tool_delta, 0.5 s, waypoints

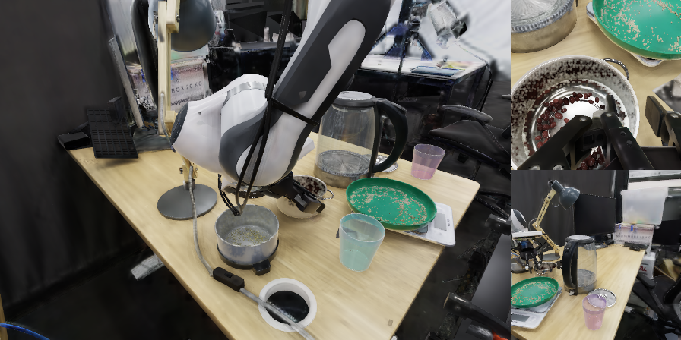R 124 357 492, 72 64 28, 36 0 -93, 35. Camera 406, -1 49 87, 100 2 0

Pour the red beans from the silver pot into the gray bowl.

R502499499500500500497
